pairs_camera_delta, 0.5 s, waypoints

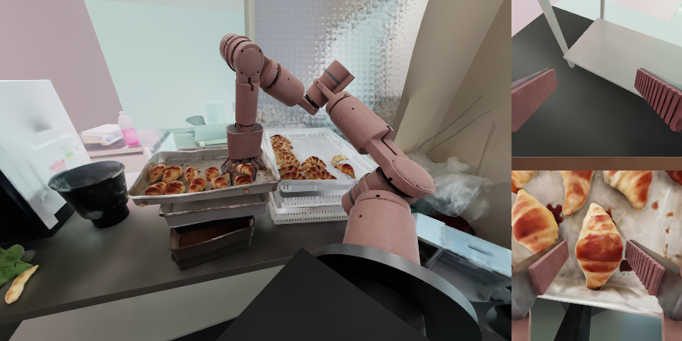R -41 30 550, -9 70 71, 95 -16 28, 63. L -729 633 389, -53 35 77, 69 -34 64, 81. Base. Head -44 29. Camera 567, 0 -87 -49

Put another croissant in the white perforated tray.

R: position x=+1 y=+6 z=+4 rotation rx=+0.0 ry=-0.1 rz=-0.1 grip=-10 | L: position x=+0 y=+0 z=+0 rotation rx=+0.1 ry=+0.0 rz=-0.1 | head pan=+0.1 tilt=-0.1
